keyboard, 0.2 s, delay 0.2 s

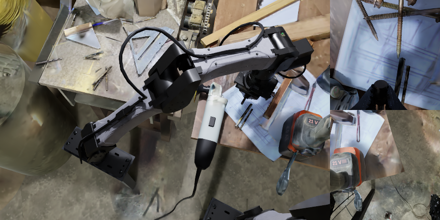R 480 499 139, 19 90 40, 89 2 -46, 94. L 249 734 346, 1 100 2, 84 0 -54, 12. Camera 801, 0 93 37, 100 0 0

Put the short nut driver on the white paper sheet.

L> d1 f10 x12
